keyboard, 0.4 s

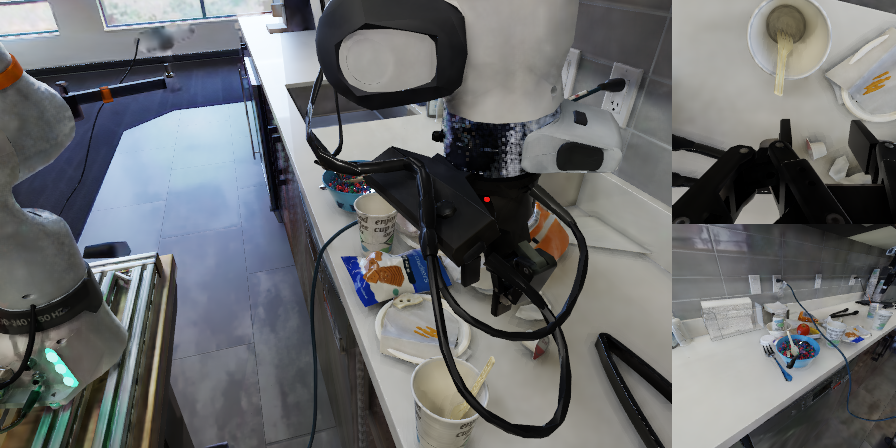R 144 331 362, 11 99 7, -41 -2 91, 47. Camera 560, -3 55 84, 100 5 0

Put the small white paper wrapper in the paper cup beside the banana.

> x1
